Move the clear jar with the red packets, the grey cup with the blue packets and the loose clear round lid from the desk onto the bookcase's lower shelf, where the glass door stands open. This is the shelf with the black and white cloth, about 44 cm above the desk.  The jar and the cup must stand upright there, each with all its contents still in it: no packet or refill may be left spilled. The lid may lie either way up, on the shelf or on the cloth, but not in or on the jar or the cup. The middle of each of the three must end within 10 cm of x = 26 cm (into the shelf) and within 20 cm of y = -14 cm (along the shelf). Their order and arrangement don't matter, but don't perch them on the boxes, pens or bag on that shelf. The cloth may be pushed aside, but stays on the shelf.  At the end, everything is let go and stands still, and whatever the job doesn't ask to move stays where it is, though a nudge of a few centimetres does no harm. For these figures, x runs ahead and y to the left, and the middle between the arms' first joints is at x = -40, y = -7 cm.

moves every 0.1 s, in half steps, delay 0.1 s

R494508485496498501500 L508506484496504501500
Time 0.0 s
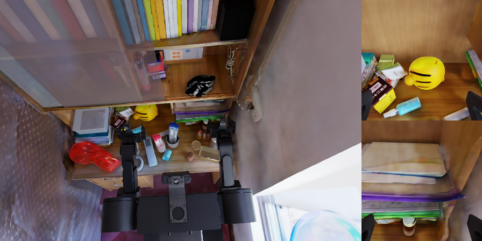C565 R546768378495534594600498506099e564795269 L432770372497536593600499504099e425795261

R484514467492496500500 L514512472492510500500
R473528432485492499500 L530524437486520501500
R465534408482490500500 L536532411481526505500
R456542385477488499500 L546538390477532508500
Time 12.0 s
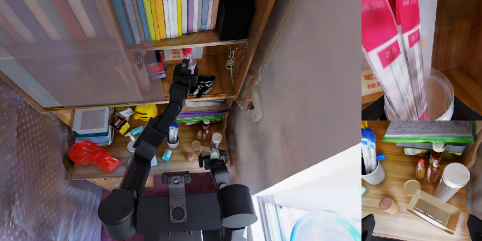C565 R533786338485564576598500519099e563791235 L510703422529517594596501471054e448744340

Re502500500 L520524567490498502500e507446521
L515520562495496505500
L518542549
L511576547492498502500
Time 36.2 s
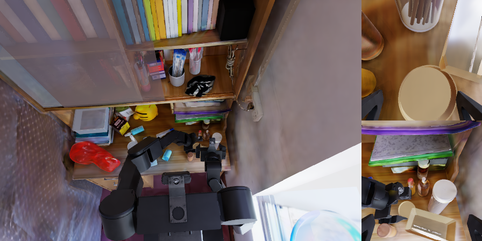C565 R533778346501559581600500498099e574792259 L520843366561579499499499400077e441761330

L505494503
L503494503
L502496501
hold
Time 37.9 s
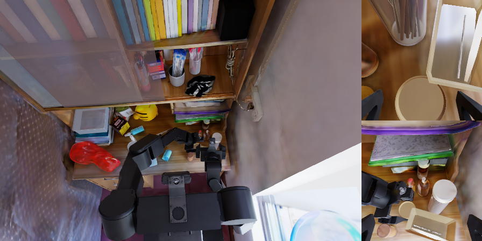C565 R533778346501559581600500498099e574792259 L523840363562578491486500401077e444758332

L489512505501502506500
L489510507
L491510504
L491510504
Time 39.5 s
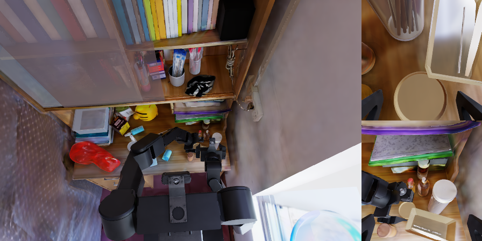C565 R533778346501559581600500498099e574792259 L522841364560579491484500401077e446757333

L500514500
L498514499
L498514499
L498514499
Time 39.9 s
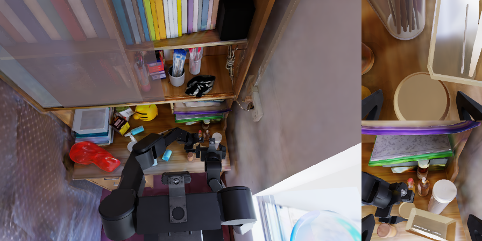C565 R533778346501559581600500498099e574792259 L522843364560579491484501401077e448757333

L499514496
L499512496
L499510494
L497508495
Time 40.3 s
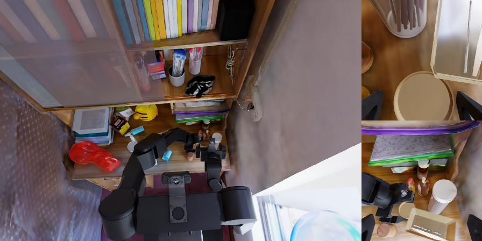C565 R533778346501559581600500498099e574792259 L522844365560579491484501401077e450757333

L499504494
L499504496
L499504496
L499504494
L499502496
hold
L502500500498500500495
L500500498498500500495
L500502500500500500493
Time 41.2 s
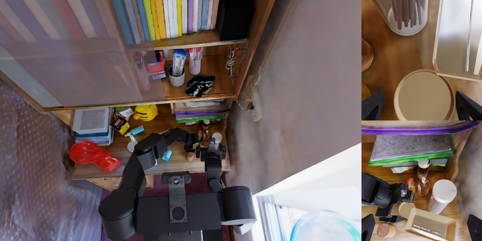C565 R533778346501559581600500498099e574792259 L522845365560580491485500401072e450757333

L502500500500500500493
L500500500500500500493
L500500500500500500493
L500500500500500500493
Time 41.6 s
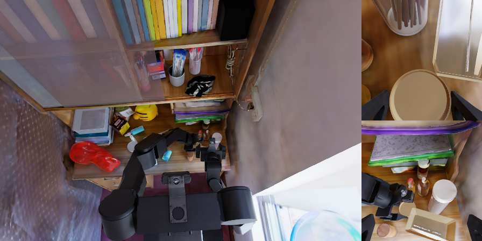C565 R533778346501559581600500498099e574792259 L522845365560580491485500401062e450757333

L500498500500500500493
L500500498500500500495
L500500500500500500495
L490490502500500500506
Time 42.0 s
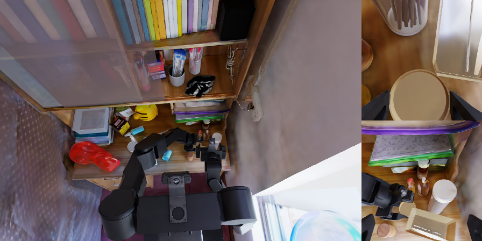C565 R533778346501559581600500498099e574792259 L522845365560580491485500401061e449757333

L483480506
L471468509
L468460512499498496500
L477436516501488494500
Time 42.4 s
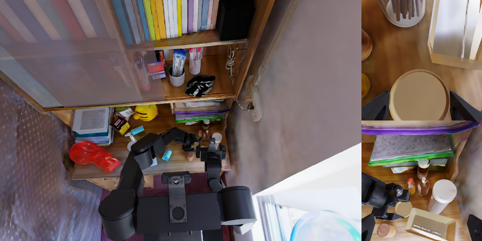C565 R533778346501559581600500498099e574792259 L518843365558581490486499401061e444757333

L485420516502482493500
L493404506503476489500
L496396499501470487500
L501392485502468481500
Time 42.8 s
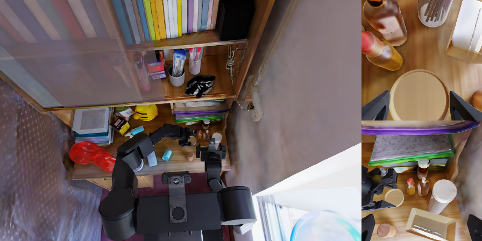C565 R533778346501559581600500498099e574792259 L512829371559581502504500400061e427758330

L499388486504466481500
L495378487507464478500
L495368489510462475500e447544435
L492364485510462475500e464546435
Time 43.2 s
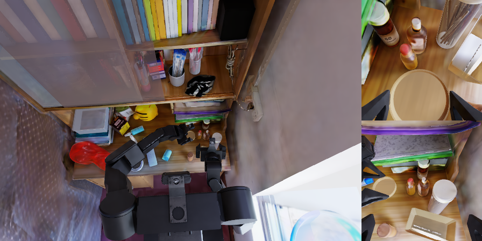C565 R533778346501559581600500498099e574792259 L508806372563573525538500407061e413765319

L496360484514462474500
L493348489519464475500
L492336492519466475500
L495334495521470476500
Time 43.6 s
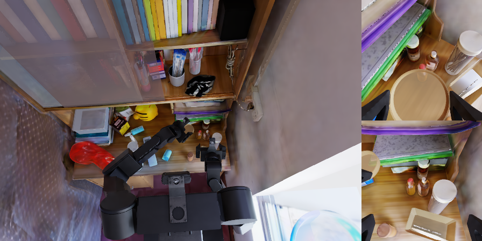C565 R533778346501559581600500498099e574792259 L504781372560562550564500423061e411771312

L503332495523474476500
L511330493521482476500
L509330496523484478500e554494534
L502322508526484481500e555478548
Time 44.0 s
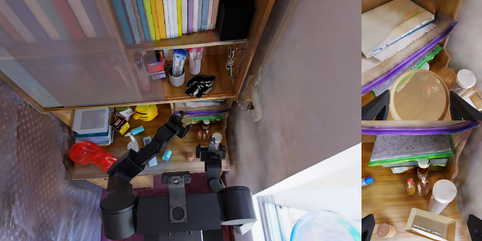C565 R533778346501559581600500498099e574792259 L503757373556551565576499435061e416771314

L509328502522490480500
L503340505525490484500
L501352504523490486500
L502394500516494490500
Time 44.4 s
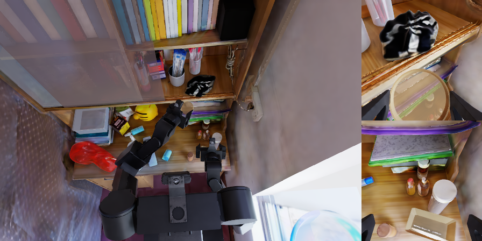C565 R533778346501559581600500498099e574792259 L503728376553536577583500444061e425765324

L503418497512496491500
L497458497507496494500e499472521
L501476494505500497500e493482512
L502488491
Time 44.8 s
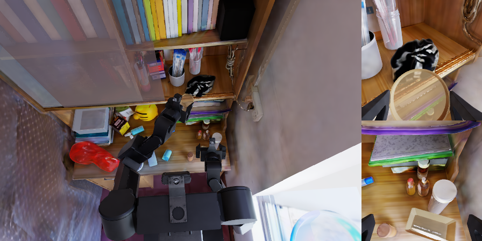C565 R533778346501559581600500498099e574792259 L504715376551529581585499447061e428759330

L497494495
L497494495
L497496495
L497494497
L499496496
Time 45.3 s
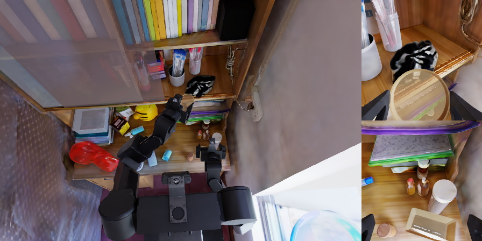C565 R533778346501559581600500498099e574792259 L504715376552528581584499446061e428758330

hold
hold
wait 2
L509502519495500503500
L517504537489500507500
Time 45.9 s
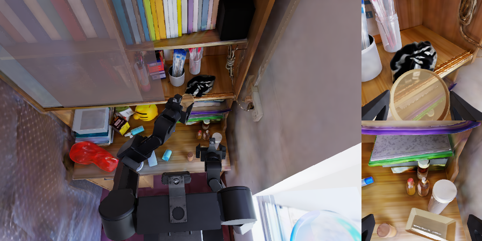C565 R533778346501559581600500498099e574792259 L504714375552528580584499445061e428756332

L535508576480500513500
L548518604471498515500e529422551
L552518623469494518500e538404555
L547518628470494522500
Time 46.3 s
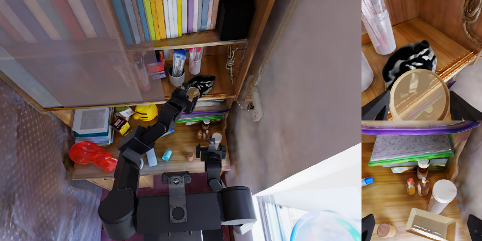C565 R533778346501559581600500498099e574792259 L512714390550544574583501444061e433745338

L549530620468494520500
L547536610467494518500
L529546577476494512500e532434521
L512552551485494508500e511460510
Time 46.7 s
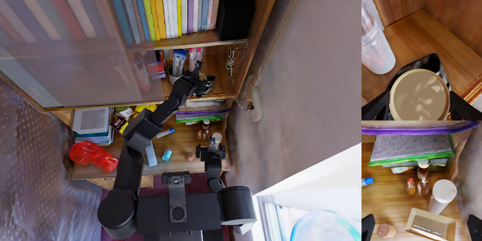C565 R533778346501559581600500498099e574792259 L522717408546561565582499443061e440730345

L494552528492494508500
L489546521492494502500
L493534512
L494526508e494498499
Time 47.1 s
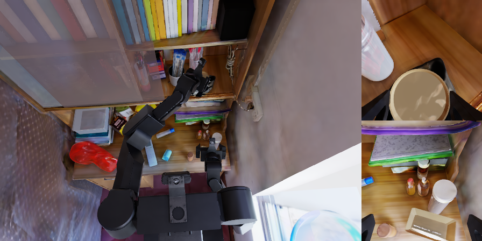C565 R533778346501559581600500498099e574792259 L522720411543562566583501444061e441726346

L494524508e494498501
L490518509
L494514508
L496512507
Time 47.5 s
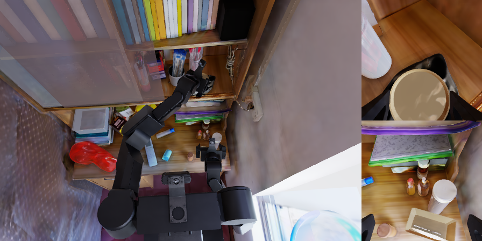C565 R533778346501559581600500498099e574792259 L523723410543563564583500444061e440726346

L496508507
L497506505
hold
hold
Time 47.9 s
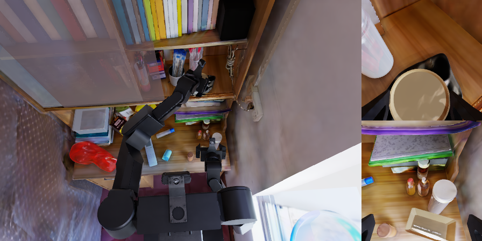C565 R533778346501559581600500498099e574792259 L522724411542564564584500445061e440726346

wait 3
L500500500500500500517
L500500500500500500517
L500500500500500500512
hold
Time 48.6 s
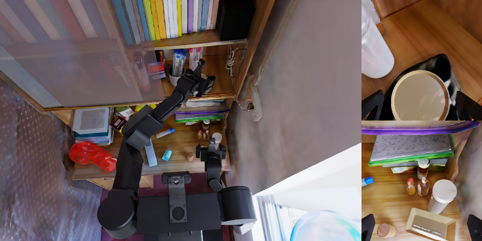C565 R533778346501559581600500498099e574792259 L522724411542564564584500445077e440726346

hold
hold
L494484491
L488470482
L477454454509500496500
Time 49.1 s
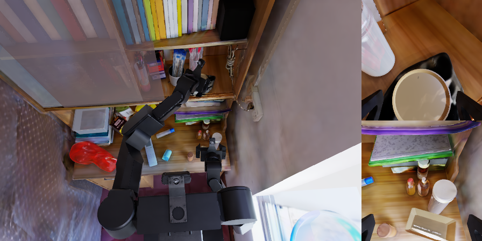C565 R533778346501559581600500498099e574792259 L520724411541566563584499446077e438726346

L466438428520502491500e439494494
L465450397533506484500e420526484
L465476381541508482500
L469496355540514478500
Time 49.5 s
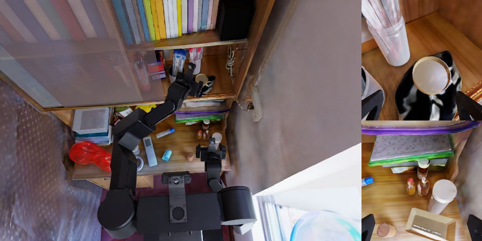C565 R533778346501559581600500498099e574792259 L510713399543546577587500451077e427730343

L464508344540512478500
L456494350535512481523
L459494356523514486523
L466492391515510492513
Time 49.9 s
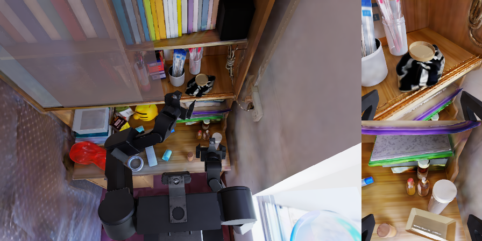C565 R533778346501559581600500498099e574792259 L501714377549524584586500449093e417743336

L480500416503510497500
L491498453
L501500471502506501500
L502504483
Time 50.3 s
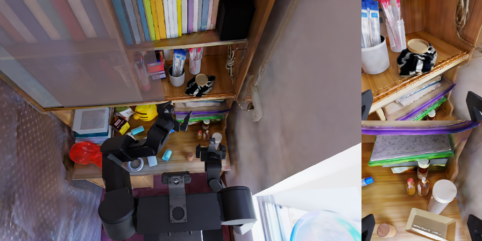C565 R533778346501559581600500498099e574792259 L497712366552520583585500447099e412746332

L501504485
L501504485
L503504485
L502504489
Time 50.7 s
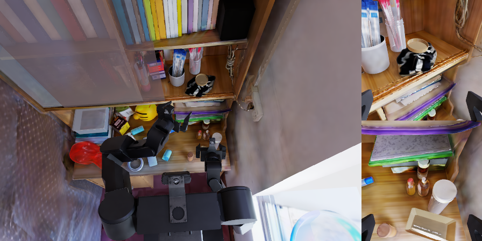C565 R533778346501559581600500498099e574792259 L497713365552520583585501447099e412746332

L501502494
hold
hold
hold
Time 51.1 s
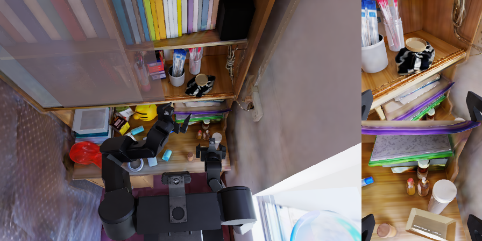C565 R533778346501559581600500498099e574792259 L497713364552520583584501446099e412746332

hold
hold
hold
hold
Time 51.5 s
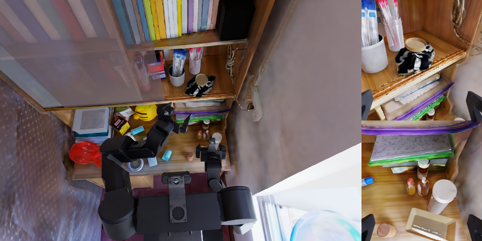C565 R533778346501559581600500498099e574792259 L497713364553520583584501446099e412746332

hold
hold
hold
hold
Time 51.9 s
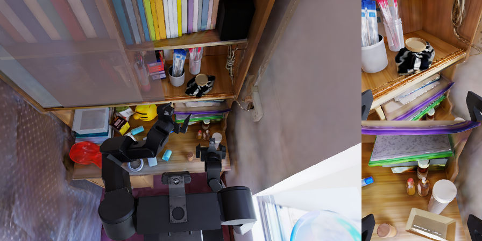C565 R533778346501559581600500498099e574792259 L497713364553520583584501446099e412746332

hold
hold
hold
hold
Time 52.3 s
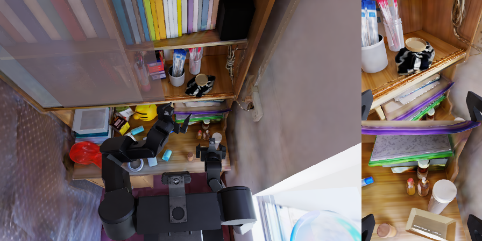C565 R533778346501559581600500498099e574792259 L497713364553520583584501446099e412746332

done
